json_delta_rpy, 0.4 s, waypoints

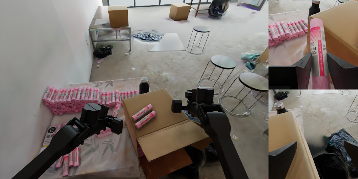R 356 -292 296, 80 -2 -60, -3 -100 -1, 86. L 289 88 271, 69 -42 -58, -41 -90 16, 21. Camera -61 -25 819, 71 1 -71, 0 -100 -1

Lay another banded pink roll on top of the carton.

{"right": {"position": {"x": -0.1, "y": -0.2, "z": 0.0}}, "left": {"position": {"x": 33.6, "y": -71.3, "z": 30.4}, "rotation": {"roll": 9.4, "pitch": 3.5, "yaw": -16.1}, "grip": 0.17}}
